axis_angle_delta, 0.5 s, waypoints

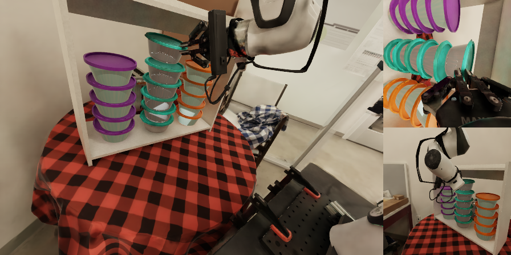R 635 67 399, 88 29 -38, 36 12 92, 13. Camera 178 415 494, 57 -61 -56, -59 -77 24

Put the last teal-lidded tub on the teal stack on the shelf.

position: -0.4 0.0 -1.5; rotation: -0.78 0.51 -0.36 1.9; gripper: 0.0
